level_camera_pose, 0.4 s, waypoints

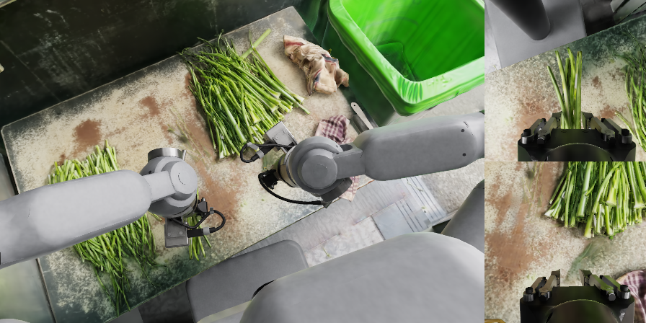R 62 810 259, -21 95 25, 76 0 65, 29. L -121 828 148, 0 100 -1, -99 0 -12, 29. Camera 914, 0 94 34, 100 0 0
R516702315479595525576500565029 L470707287500600499401500488029

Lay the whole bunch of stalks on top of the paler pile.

R516703315479595525576500565029 L466701289500600500401500487024
